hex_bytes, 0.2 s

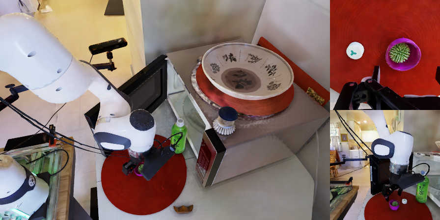R -109 781 401, -13 98 12, -65 0 -76, 86. Camera 851, 0 74 67, 100 0 0

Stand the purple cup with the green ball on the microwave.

80280480680080080006B
